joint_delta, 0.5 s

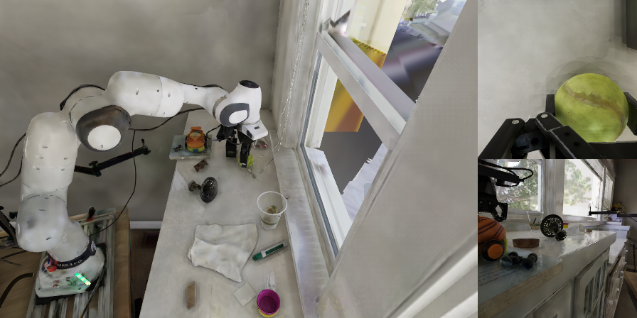R joints 8 27 6 -90 -3 116 45, 664 151 26, -3 0 -100, 51 86 -1, 62. Camera 375 -617 753, 24 71 -66, 95 -32 0

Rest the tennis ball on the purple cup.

R499491499480498520501460
